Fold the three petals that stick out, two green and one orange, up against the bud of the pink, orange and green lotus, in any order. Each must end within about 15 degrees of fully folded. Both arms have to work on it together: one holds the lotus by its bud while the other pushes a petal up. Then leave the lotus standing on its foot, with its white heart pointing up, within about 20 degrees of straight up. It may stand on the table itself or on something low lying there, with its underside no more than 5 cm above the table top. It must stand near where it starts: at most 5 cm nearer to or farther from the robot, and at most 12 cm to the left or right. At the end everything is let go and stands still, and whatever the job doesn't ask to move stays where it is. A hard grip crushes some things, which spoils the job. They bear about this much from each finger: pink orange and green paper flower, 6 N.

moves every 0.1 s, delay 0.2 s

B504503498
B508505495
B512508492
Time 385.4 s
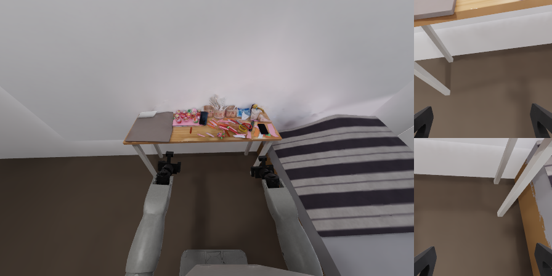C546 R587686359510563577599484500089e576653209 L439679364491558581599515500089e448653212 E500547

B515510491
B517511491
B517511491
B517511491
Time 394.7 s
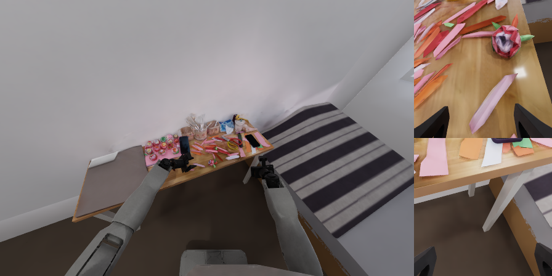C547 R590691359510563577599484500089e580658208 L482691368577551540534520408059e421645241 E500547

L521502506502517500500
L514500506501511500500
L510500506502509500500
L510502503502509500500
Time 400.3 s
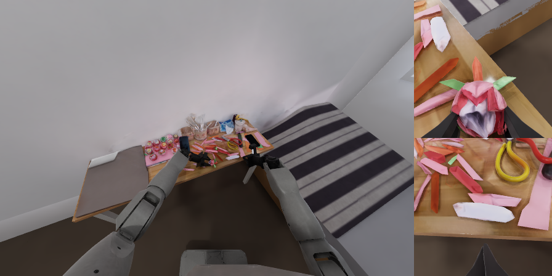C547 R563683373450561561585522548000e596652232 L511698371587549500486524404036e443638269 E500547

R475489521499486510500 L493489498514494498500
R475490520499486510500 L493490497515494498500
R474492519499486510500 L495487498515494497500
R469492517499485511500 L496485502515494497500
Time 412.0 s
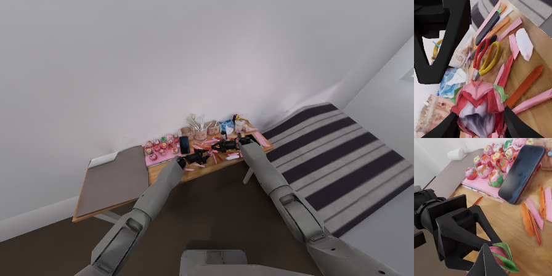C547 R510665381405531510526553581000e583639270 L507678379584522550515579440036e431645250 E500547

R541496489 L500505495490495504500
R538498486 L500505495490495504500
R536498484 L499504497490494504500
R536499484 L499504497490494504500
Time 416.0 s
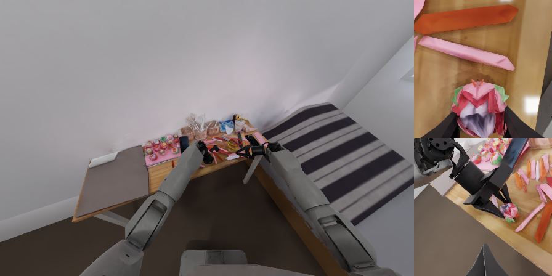C547 R547661366405531510526554580000e610640253 L507699374532594515549497413036e451642265 E500547

L500500500500500500514
hold
hold
hold
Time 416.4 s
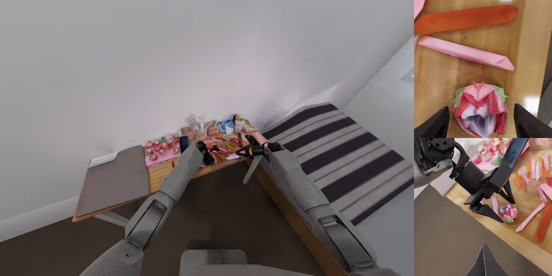C547 R547661366405531510526554580000e610640253 L507699374532594515549497413059e451642265 E500547

hold
L499497499
L498494499
L495486498
L492479498
L489474498e493502496
L489473498e494502496
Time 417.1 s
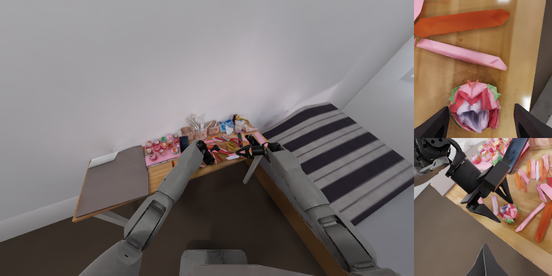C547 R547661366405531510526554580000e610640253 L508696373533594514548496412059e450642265 E500547

L490473497
L495472495
L494477498
L491482501e501502498
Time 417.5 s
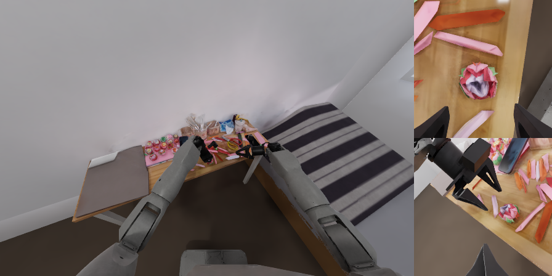C547 R547661366405531510526554580000e610640253 L504685371533594513548495413059e446642264 E500547

L494491501e506503497
L501495502
L507500497
L504500498
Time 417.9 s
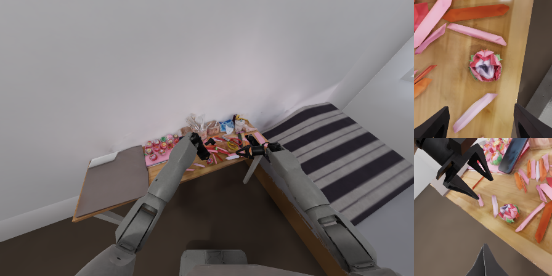C547 R547661366405531510526554580000e610640253 L500679372531594514550497413059e445642263 E500547

hold
hold
hold
hold
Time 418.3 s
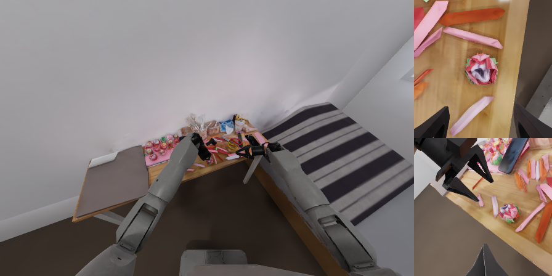C547 R547661366405531510526554580000e610640253 L501679371531594514549497413059e445642263 E500547

hold
hold
hold
hold
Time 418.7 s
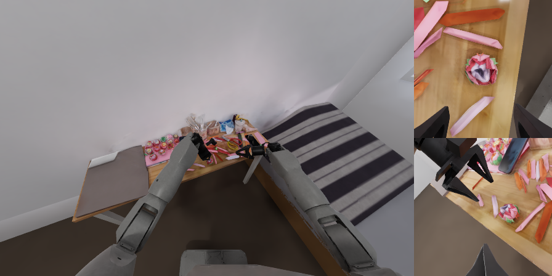C547 R547661366405531510526554580000e610640253 L501679371531594514549497413059e445642263 E500547

hold
hold
hold
hold
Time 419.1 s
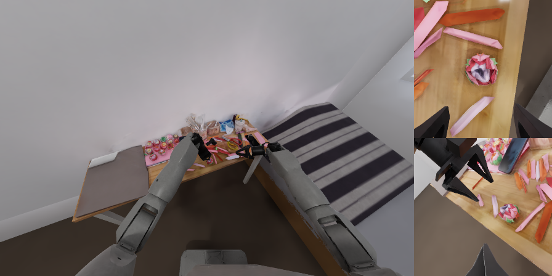C547 R547661366405531510526554580000e610640253 L501679371531594514549497413059e445642263 E500547

hold
hold
hold
hold
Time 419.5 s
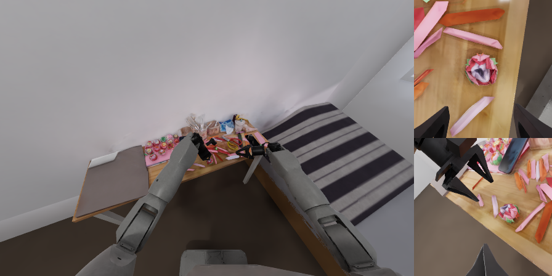C547 R547661366405531510526554580000e610640253 L501679371531594514549497413059e445642263 E500547

done
